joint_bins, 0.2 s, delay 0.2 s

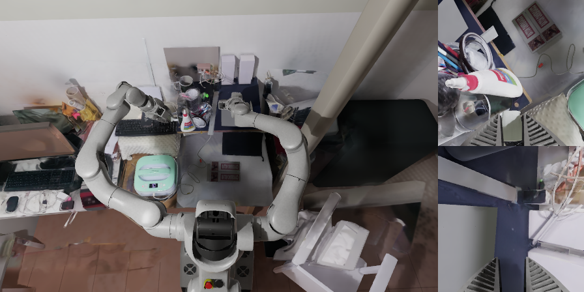R joints 64 -22 -124 -88 46 -46 9, 793 -73 459, 77 5 -64, 63 8 77, 28. L joints -58 69 96 -89 -15 -12 -78, 595 272 513, 29 -31 -91, -78 48 -41, 24. Camera -183 -16 1597, 49 1 -87, 3 -100 0

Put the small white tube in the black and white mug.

128 128 128 128 128 128 128 64 128 130 128 125 129 130 129 48
